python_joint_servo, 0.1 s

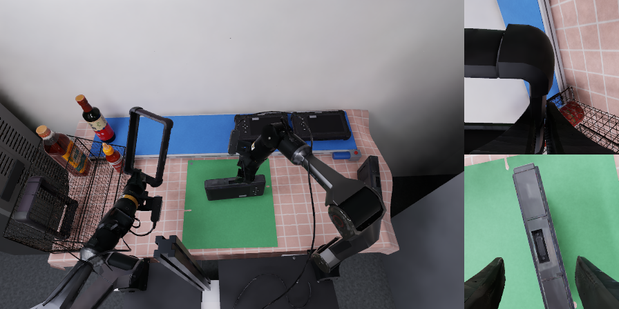R joints 29 91 -74 24 65 -55, 256 -48 194, 0 41 -91, 98 -19 -9, 55. L joints -20 45 -22 36 24 59, 250 265 188, 82 1 -57, -55 30 -78, 5. Camera -140 -20 965, 51 -1 -86, -5 -100 -2
right.servo_j([0.512, 1.596, -1.299, 0.414, 1.131, -0.967])
right.gripper.move(0.055)
left.servo_j([-0.343, 0.784, -0.390, 0.627, 0.410, 1.027])
left.gripper.move(0.005)

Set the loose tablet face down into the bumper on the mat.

right.servo_j([0.564, 1.648, -1.327, 0.330, 1.139, -1.026])
right.gripper.move(0.056)
left.gripper.move(0.000)
